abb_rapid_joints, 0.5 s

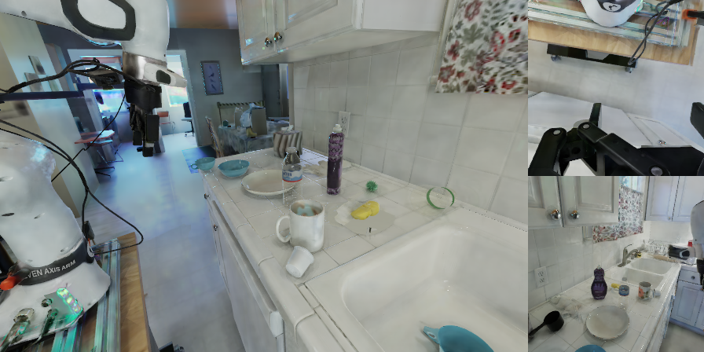R joints 3 -48 -2 -151 5 88 -8, 228 28 240, -26 10 -96, -15 98 15, 88. Camera 217 -602 377, 46 80 -38, 85 -52 -7
MoveAbsJ [2.9,-48.1,-2.3,-150.9,4.7,87.8,-7.8], vmax, fine, tool0;
g_MoveTo 87.6;

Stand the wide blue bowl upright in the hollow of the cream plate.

MoveAbsJ [4.2,-41.7,3.1,-149.2,6.3,94.2,-2.7], vmax, fine, tool0;
g_MoveTo 34.5;
